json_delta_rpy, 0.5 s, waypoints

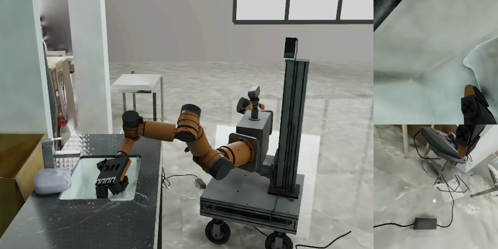R 661 -518 -498, 72 15 -68, -15 99 5, 150, tips -94 -46 167, -184 -207 115, -161 -231 111, -38 -91 42, -19 -109 35. L 487 943 -122, -13 -30 -95, -59 79 -17, 66, tips -89 64 157, -126 151 146, -99 166 142, -37 91 42, -18 109 35. Base. Camera -332 2229 774, 32 -88 -34, -94 -34 0

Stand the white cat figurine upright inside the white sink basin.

{"right": {"position": {"x": 0.1, "y": 0.3, "z": 0.1}, "thumb": {"thumb_x": 0.0, "thumb_y": 0.1, "thumb_z": 0.0}, "index": {"index_x": 0.7, "index_y": 0.5, "index_z": 0.8}, "middle": {"middle_x": 0.7, "middle_y": 0.5, "middle_z": 0.9}, "ring": {"ring_x": -0.1, "ring_y": -0.1, "ring_z": -0.2}, "little": {"little_x": -0.3, "little_y": -0.1, "little_z": -0.6}}, "left": {"position": {"x": 1.0, "y": -2.3, "z": 1.4}, "rotation": {"roll": -0.1, "pitch": 0.0, "yaw": 0.0}, "grip": 0.66, "thumb": {"thumb_x": -4.7, "thumb_y": 0.2, "thumb_z": 0.4}, "index": {"index_x": -12.1, "index_y": 15.8, "index_z": 3.3}, "middle": {"middle_x": -16.0, "middle_y": 22.7, "middle_z": 5.0}, "ring": {"ring_x": -0.3, "ring_y": 0.2, "ring_z": -0.4}, "little": {"little_x": -0.2, "little_y": 0.2, "little_z": -0.4}}, "base": {"forward": -0.1, "left": 0.0, "turn_left": 0.0}}
